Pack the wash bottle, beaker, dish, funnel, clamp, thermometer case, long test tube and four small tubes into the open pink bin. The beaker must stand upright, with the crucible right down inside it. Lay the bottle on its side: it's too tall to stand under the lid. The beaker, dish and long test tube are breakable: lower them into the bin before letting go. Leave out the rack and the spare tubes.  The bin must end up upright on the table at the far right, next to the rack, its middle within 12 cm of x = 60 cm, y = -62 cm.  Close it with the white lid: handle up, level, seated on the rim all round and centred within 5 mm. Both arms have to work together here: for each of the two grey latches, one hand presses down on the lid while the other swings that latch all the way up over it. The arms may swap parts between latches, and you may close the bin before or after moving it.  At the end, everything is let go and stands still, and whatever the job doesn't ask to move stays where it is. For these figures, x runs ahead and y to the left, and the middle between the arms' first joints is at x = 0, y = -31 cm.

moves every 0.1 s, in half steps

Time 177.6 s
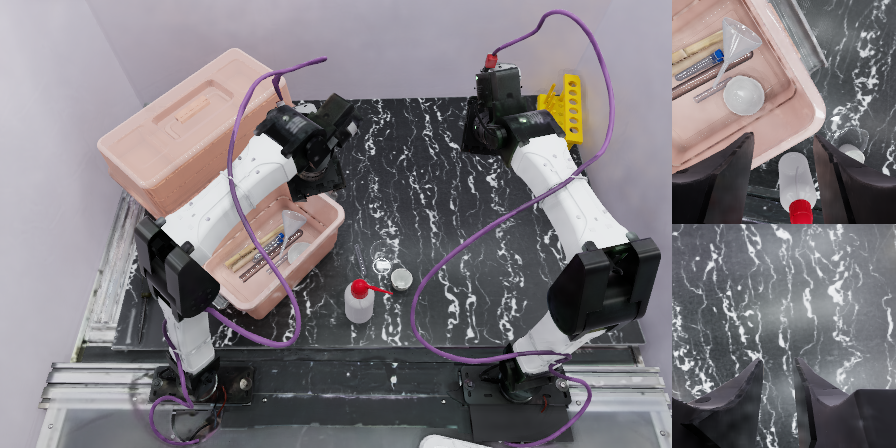C560 R566678401508569572599501487023 L486680374492588548595493530047

R556500516519478499500 L551528473489496503500
R545496519521478500500 L556532470487496502508
R534498518523476500500 L555536466487496502508
R540504513520478502500 L569536461485496502506
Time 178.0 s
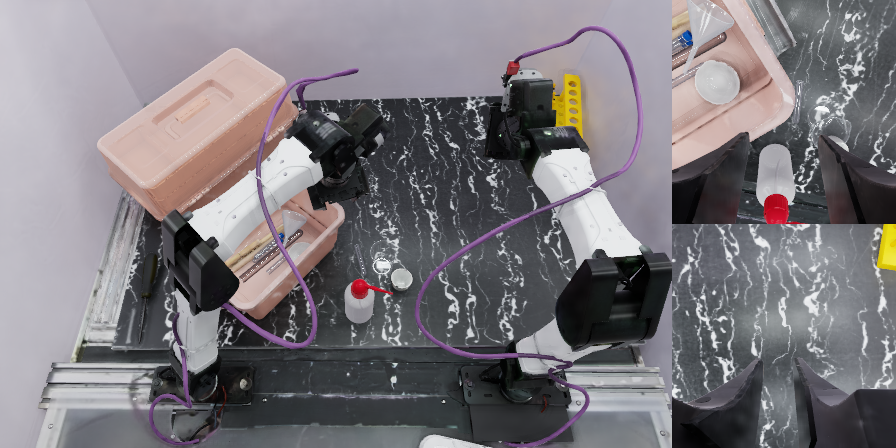C560 R576681401506565576600500493023 L496684372492589545595493530054

R532500513518482501500 L554532465487496502500
R510490515516484502500 L553536461486496504508
R489484518515486504500 L549540458486496504508
R484486514513488506500 L563542455487496502506
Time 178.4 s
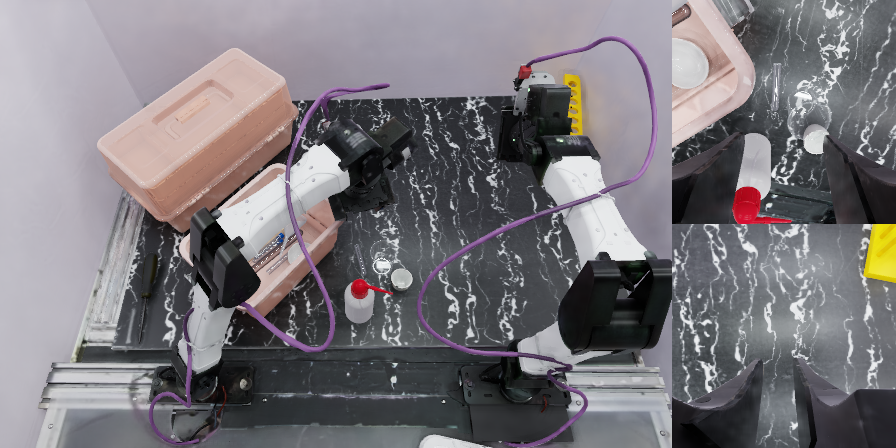C560 R580681402504563578600498496023 L506689368494591542595492531062

R487490509511490505500 L546538461486496504500
R488492507509492505500 L546544457486496506505
R492494506507494504500 L542546454486494506505
R496494507505496504500 L550552448488494507500
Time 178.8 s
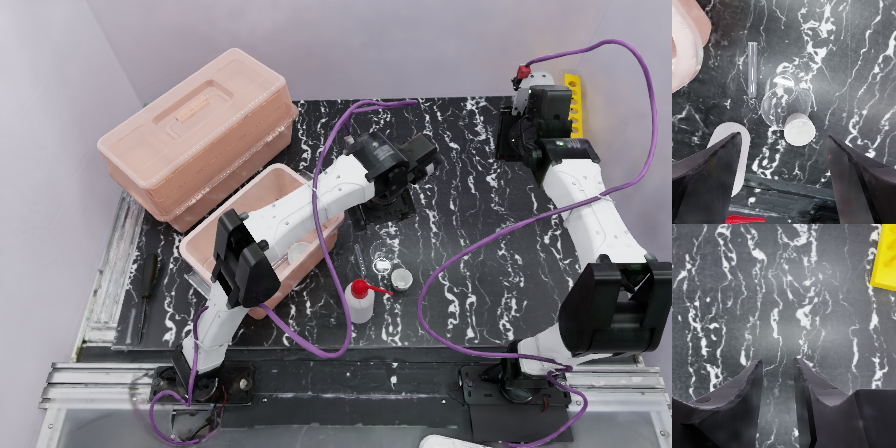C560 R579680403500560580600500499023 L516695364494592538595493532066

R499498504 L533544455488496507500
L531552449489496509500
R502504499 L524552451490494507500
L522554452491494508500
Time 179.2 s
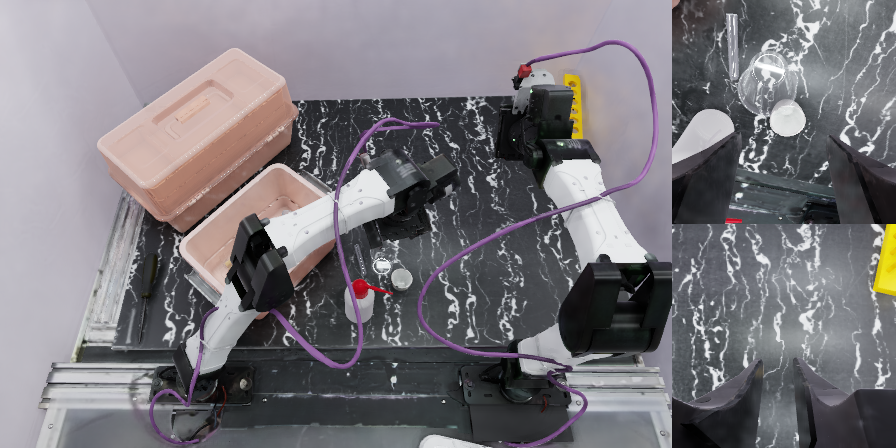C560 R579680403499559581600501500023 L522700359494593536594494532066

L519558455491494510500
L513552462491496510500
L507550467493496510500
L502546471493496510500
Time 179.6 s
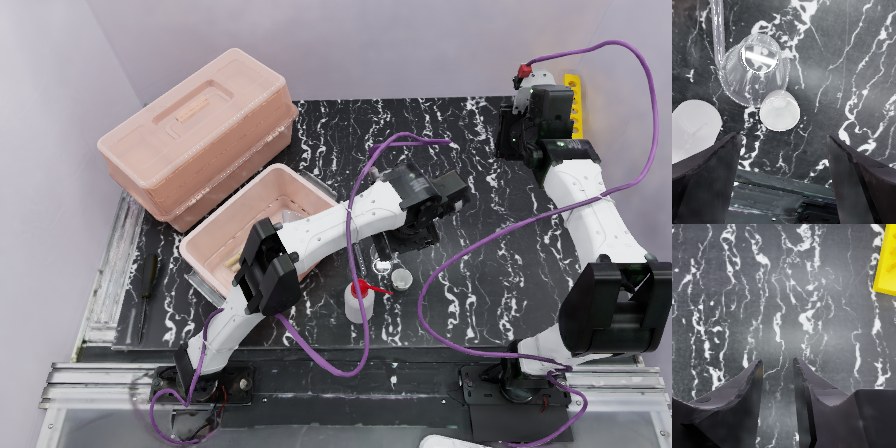C560 R579680403499559581600501500023 L526705355493594534594495534066

L500542471493496510500
L500542471493498510500
L500542471493498510500
L497542472493498510500
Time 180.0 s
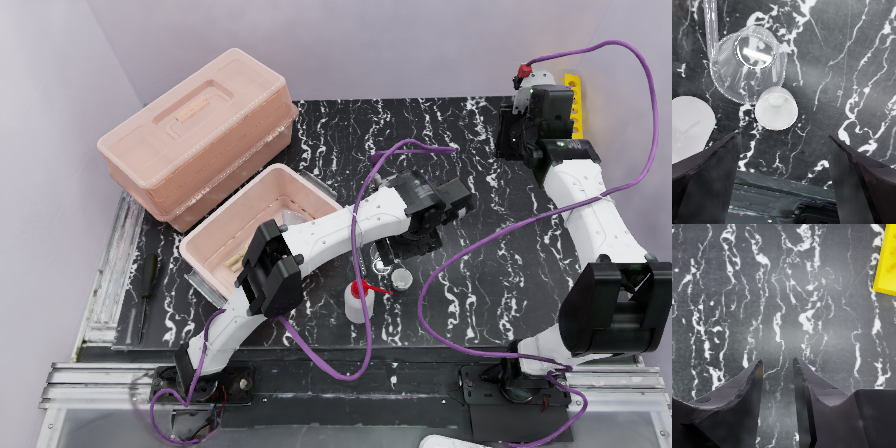C560 R579680403499559581600501500023 L528708353493594534594495535066

L497540472495498511500
L496540472495498511500
L494536476495498511500
L491532479495498511500
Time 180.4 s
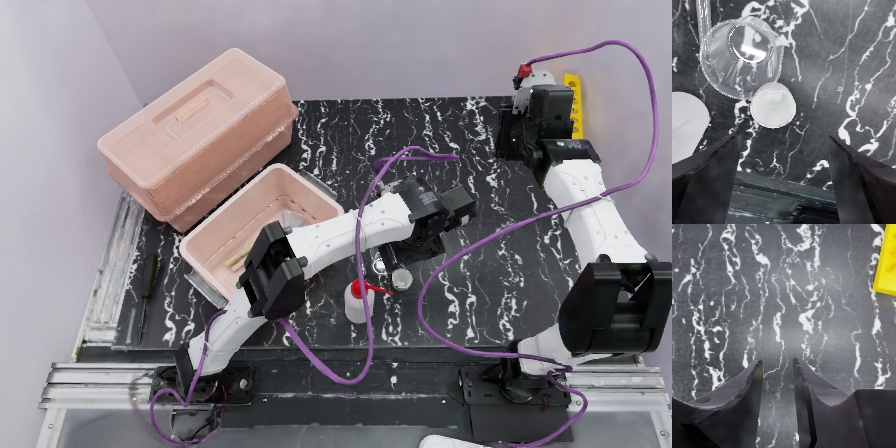C560 R579680403499559581600501500023 L529710352493594534594495535066

L488526484495498511500
L485524485495500511500
L486524484494500513500
L486524484494500513500
L485522485495500511500
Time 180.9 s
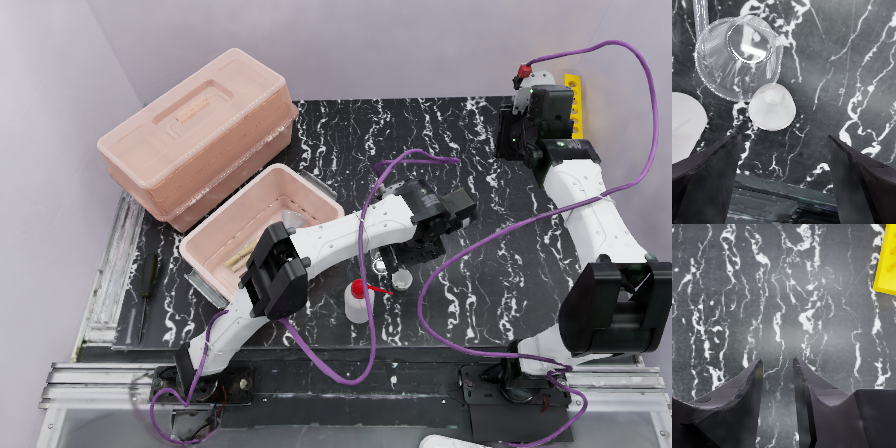C560 R579680403499559581600501500023 L529712351491594533593496535066

L487512488495500509500
L490502493
L493498496
L496498499
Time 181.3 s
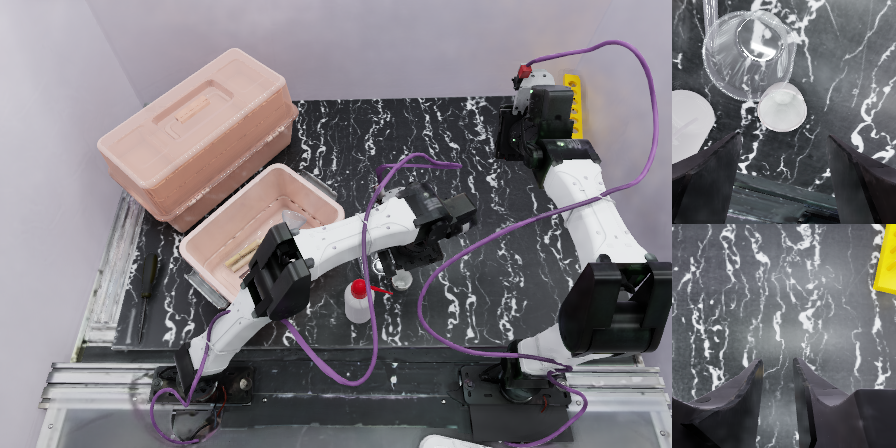C560 R579680403499559581600501500023 L528714350488594531593500535066

hold
L502496501
L504496501
L504496501
L504496501
L504496501
L504496501
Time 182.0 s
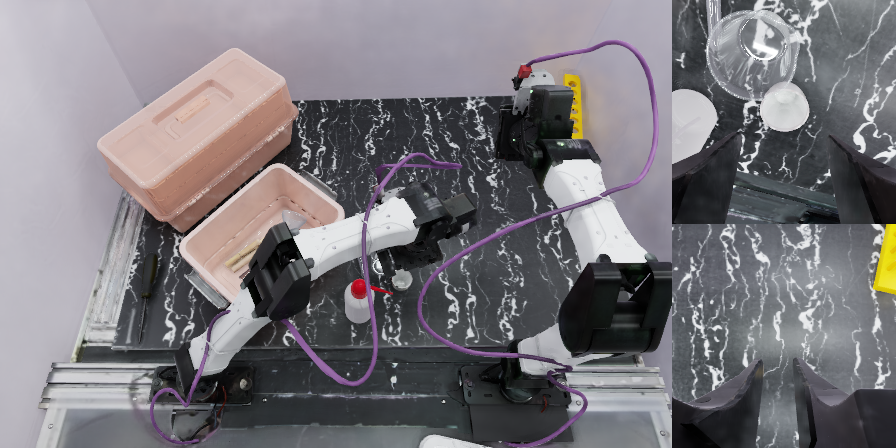C560 R579680403499559581600501500023 L527714350487594531593501536066

L504498501
hold
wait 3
L501510498
L501522496
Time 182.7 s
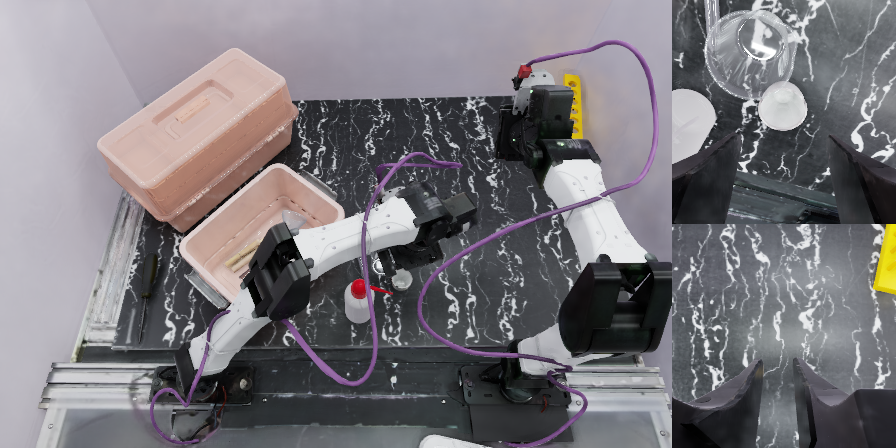C560 R579680403499559581600501500023 L528713350488594531593500536066

L501532496
L499542498
L499544502
L500546506
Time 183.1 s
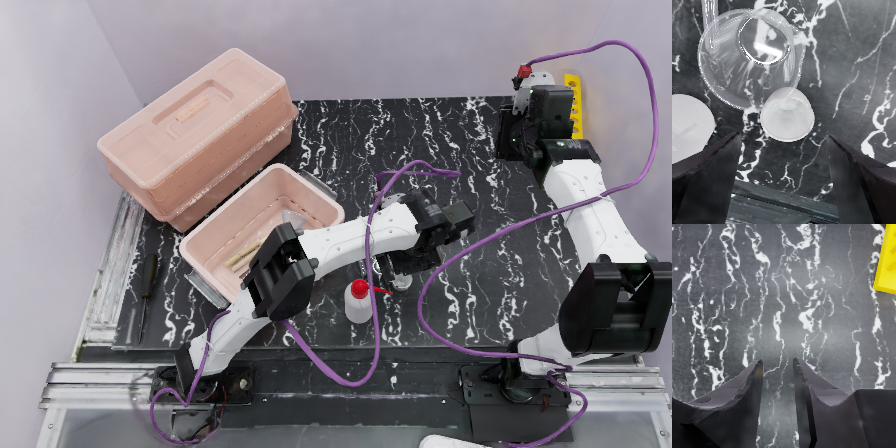C560 R579680403499559581600501500023 L527719349486594530593503535066

L500546508
L501544511
L503528511504500495500
L504516507
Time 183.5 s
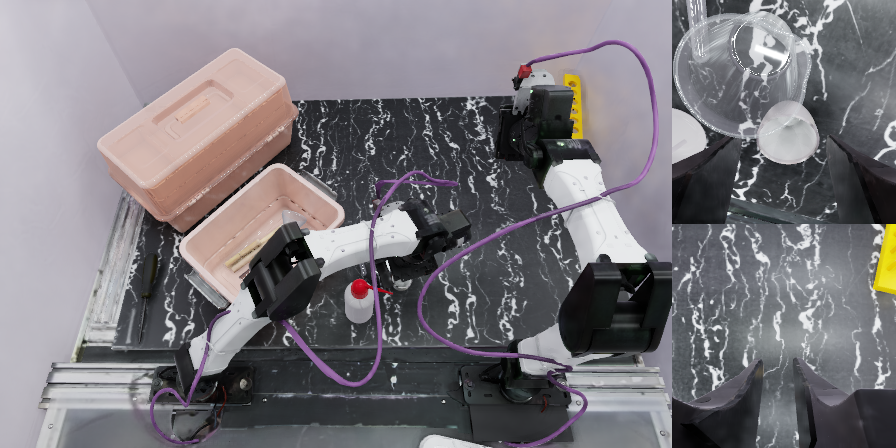C560 R579680403499559581600501500023 L527725349486594530593502535066

L502506507
L498502506
L495502505501500498494
L495502503500502500494
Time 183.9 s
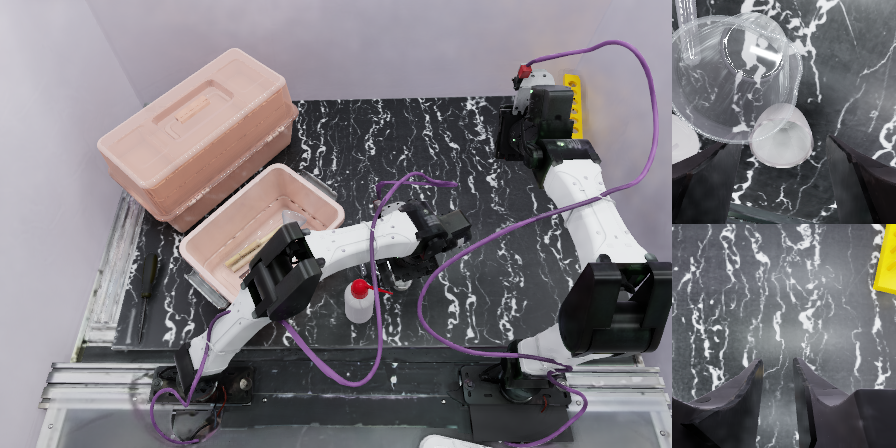C560 R579680403499559581600501500023 L528726349487594531594501535064

L495498503500500500488
L499492504501500498488
L499492504501500498488
L497492503501500498488
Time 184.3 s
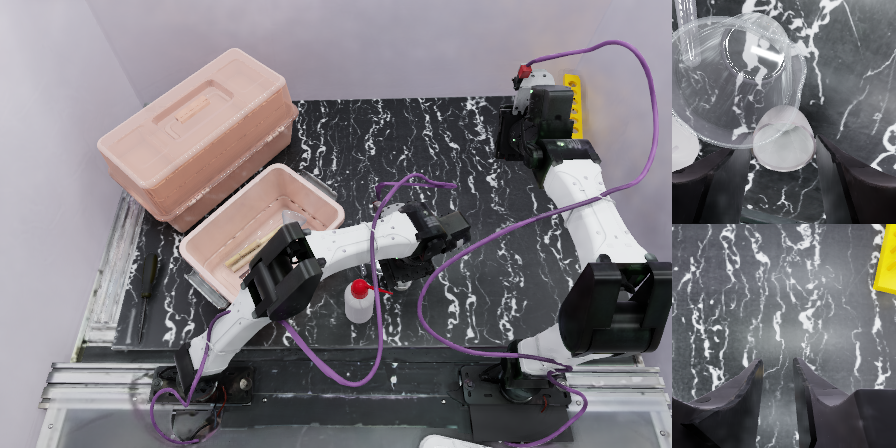C560 R579680403499559581600501500023 L527727349487594531594501535048

L497492503501500498488
L499490504501500498488
L499490504501500498488
L499490502501500498494
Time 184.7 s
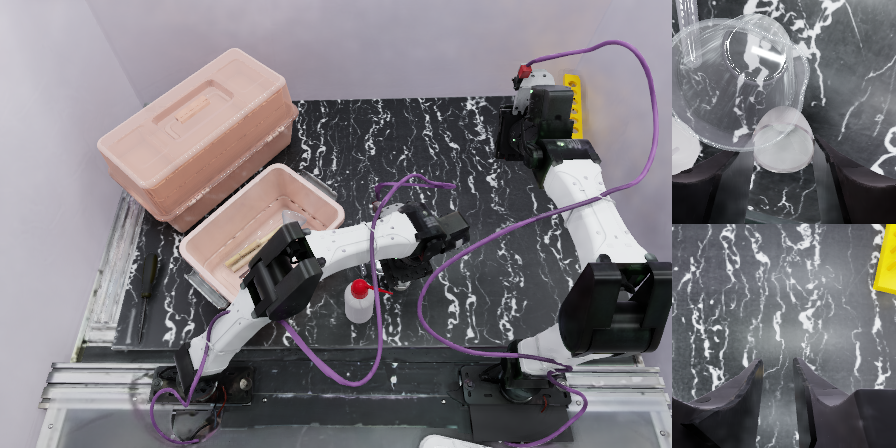C560 R579680403499559581600501500023 L527727349487594531593501536044

L499490502501502498494
L503468497501502498494
L506450493500502500504
L512436489
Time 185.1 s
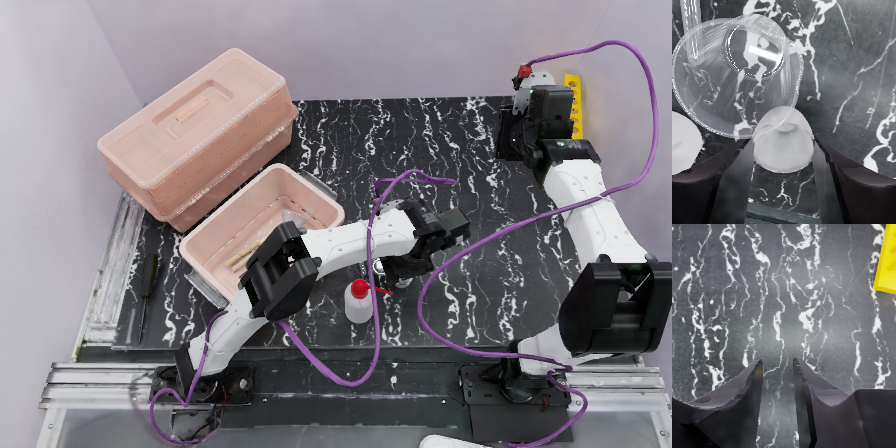C560 R579680403499559581600501500023 L528722350489594532594499535044

L517426484
L513438477
L504458470497500510500
L498490470494498513500
